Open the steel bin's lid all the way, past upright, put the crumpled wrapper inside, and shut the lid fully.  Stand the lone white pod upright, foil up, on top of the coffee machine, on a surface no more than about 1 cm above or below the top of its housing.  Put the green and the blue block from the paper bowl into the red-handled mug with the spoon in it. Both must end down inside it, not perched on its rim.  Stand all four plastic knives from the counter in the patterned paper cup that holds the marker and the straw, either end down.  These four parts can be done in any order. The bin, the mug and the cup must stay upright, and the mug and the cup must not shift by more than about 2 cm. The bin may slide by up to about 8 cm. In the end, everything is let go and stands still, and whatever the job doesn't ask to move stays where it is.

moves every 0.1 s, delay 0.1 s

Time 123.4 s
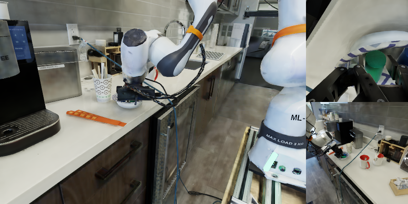C523 R482582438493583555401500487041e577452406

R501498500500499500460
R501499499500499500463
R501499499500499500470
R502499499500499500471
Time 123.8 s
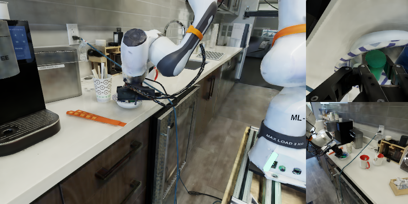C523 R482582438493583556401500487030e577451405

R502499499500499500471
hold
hold
hold
hold
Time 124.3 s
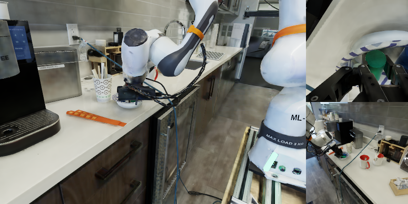C523 R482581438493583556401500487030e577451405

R500499500
R500498499
R501494497
R501491495
R502484494
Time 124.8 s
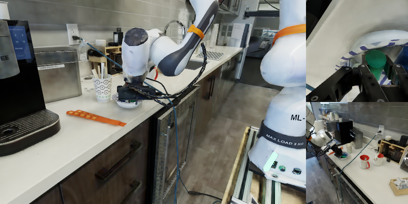C523 R482580437492582556401500486030e578450403

R503477494
R503468496
R504460498
R504463500
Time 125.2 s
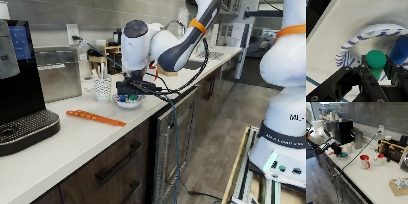C523 R481575435492583555401500486030e580448399

R505468501
R505480501
R505490500
R504496500
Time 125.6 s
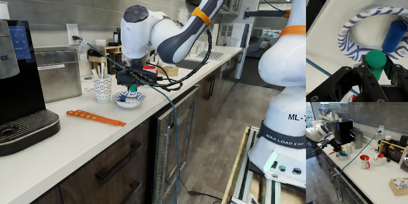C523 R482565436492582557401500486030e583444390

R503500499
R502500499
hold
hold
